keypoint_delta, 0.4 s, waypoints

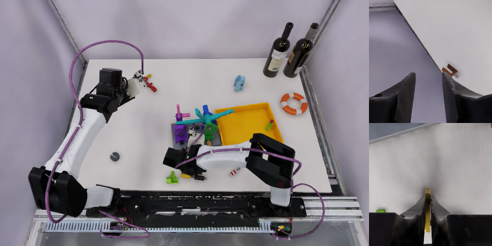R 2 950 330, 3 87 50, 99 5 -14, 6. L -295 726 530, -14 67 73, 45 70 -56, 32. Camera 970, -2 87 49, 100 3 0

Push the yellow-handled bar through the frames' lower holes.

R522382534479500491467498505 L502490497502503497499496502
